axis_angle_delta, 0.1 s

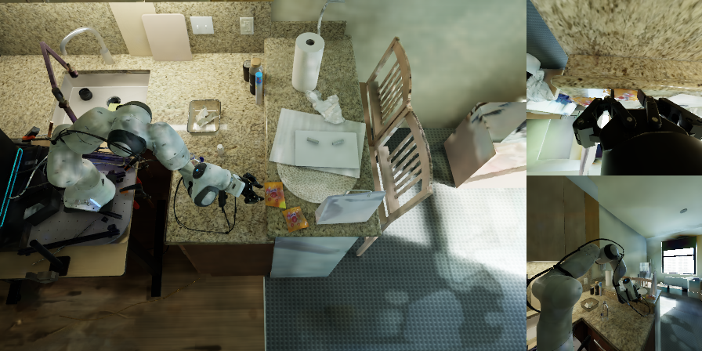R 728 -53 142, 69 1 -72, -2 100 -1, 57. Camera 691 -721 1641, 3 45 -89, 100 -5 1

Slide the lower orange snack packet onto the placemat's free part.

position: 2.3 0.3 -1.1; rotation: 0.47 0.88 -0.04 1.3; gripper: 5.6
